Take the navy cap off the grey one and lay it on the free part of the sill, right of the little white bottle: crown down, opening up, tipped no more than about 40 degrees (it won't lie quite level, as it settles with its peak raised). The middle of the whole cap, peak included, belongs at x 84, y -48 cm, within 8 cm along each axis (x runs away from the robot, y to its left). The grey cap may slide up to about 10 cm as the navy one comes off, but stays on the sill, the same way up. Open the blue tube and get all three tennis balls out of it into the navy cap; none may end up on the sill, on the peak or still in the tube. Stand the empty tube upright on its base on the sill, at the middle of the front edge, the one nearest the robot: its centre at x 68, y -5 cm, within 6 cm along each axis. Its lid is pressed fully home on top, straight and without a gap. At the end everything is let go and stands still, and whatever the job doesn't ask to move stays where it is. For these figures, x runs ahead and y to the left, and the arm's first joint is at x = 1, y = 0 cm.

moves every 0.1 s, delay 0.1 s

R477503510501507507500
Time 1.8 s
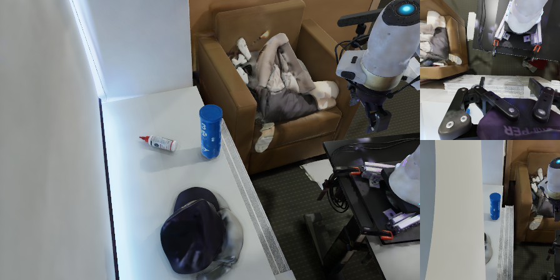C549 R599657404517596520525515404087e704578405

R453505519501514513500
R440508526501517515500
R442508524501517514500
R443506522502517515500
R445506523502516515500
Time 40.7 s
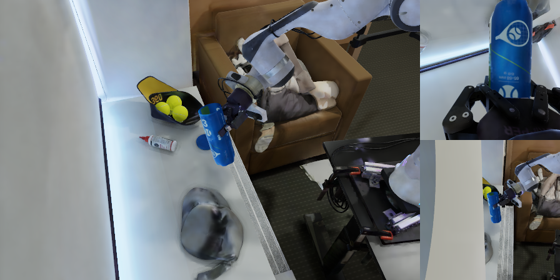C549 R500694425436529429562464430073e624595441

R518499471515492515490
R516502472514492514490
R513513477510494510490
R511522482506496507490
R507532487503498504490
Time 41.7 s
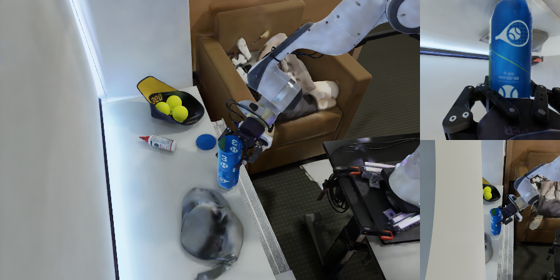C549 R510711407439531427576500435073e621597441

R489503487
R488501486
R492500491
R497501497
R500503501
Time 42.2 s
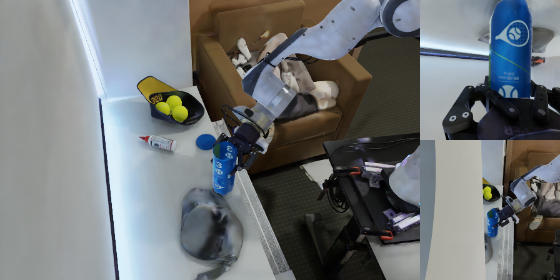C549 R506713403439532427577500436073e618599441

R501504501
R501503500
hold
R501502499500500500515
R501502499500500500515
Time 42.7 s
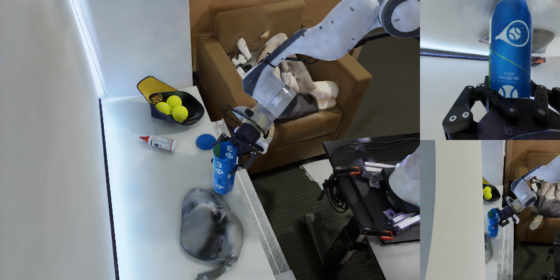C549 R506714403439531428576500435073e618600441

R501502499500500500515
R500500499500500500509
hold
hold
hold
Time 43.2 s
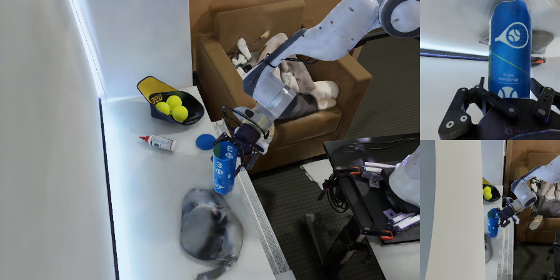C549 R506714403439531428576500435088e618600441

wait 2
R513499515503500497500
R526499530506500495500
R529498541508501493500
R522500539507502492500
R504510539509506489500
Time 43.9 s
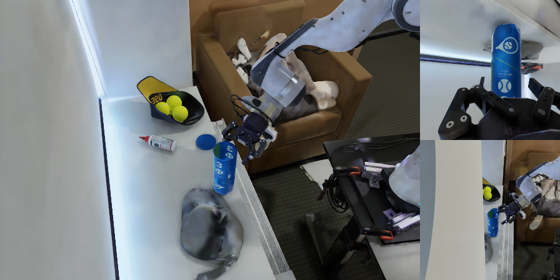C549 R515714418440543433574499433088e623594439

R493515544510509487500
R481518547511512486500
R476520548510513486500
R474523550511514486500
R474523550511514485500
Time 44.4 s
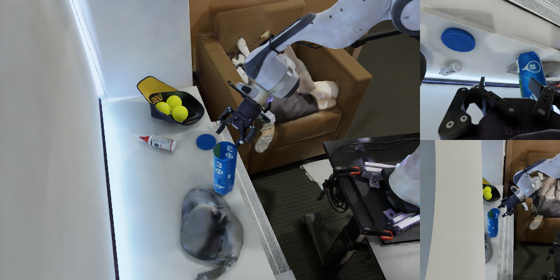C549 R509721440441566454559497419088e620595437

R476521548510513486500
R477519544509512487500
R484515532507508491500
R489509521505505494500
R496503508502502497500
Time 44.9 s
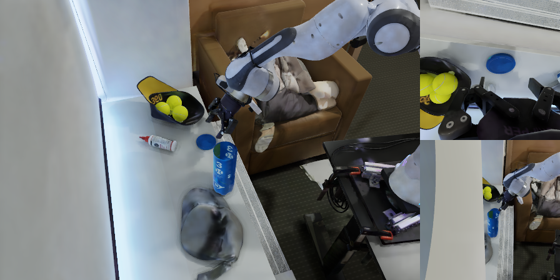C549 R499731461449583477541500409088e609604433

R499501504
hold
hold
hold
R493514497
R486528492
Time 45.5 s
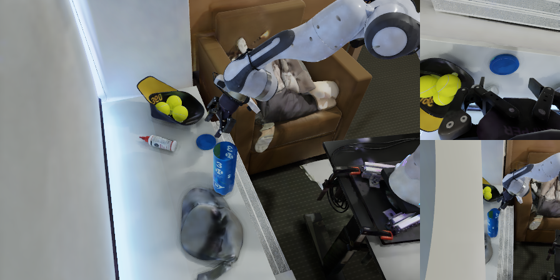C549 R498731462450584478540500408088e607605433

R483533491
R485526494
R491513498
R494510499
R497509499
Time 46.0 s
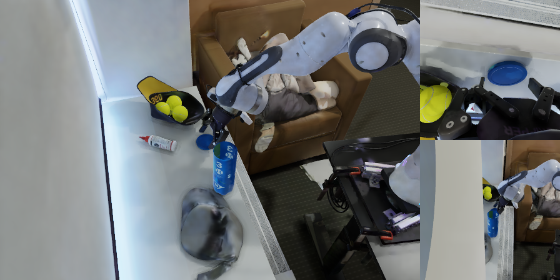C549 R493744459451584478540500408088e602615433

R496505499
R498501500
hold
hold
hold
R500500500500500500460
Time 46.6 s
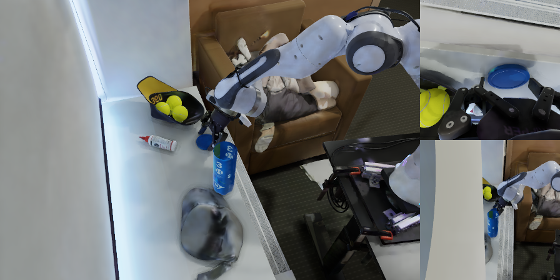C549 R492746459451584478540500408088e601617434

R500501500500500500460
R500501500500500500460
R501501499499500500460
R503474494499500500460
R504446489500500500460
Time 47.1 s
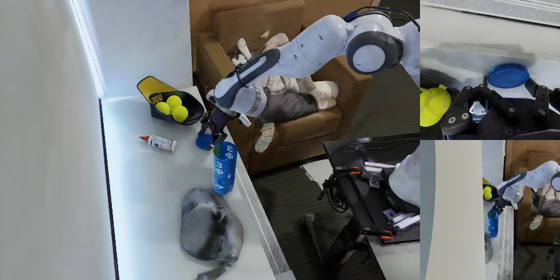C549 R492745459450584478540500408077e602615433

R506423487
R507425486
R509437488
R508438489
R510441482500498499490
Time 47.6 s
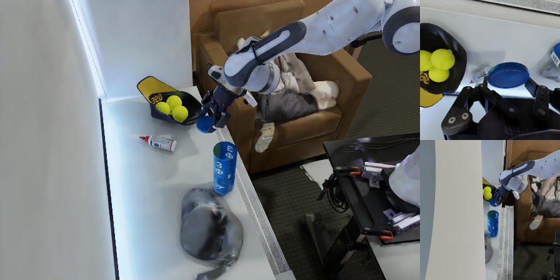C549 R493711452450584478540500408077e613595424

R512448476500496499490
R515463467500494499490
R517469461500492499490
R521480451500489499490
R523486446501488500490
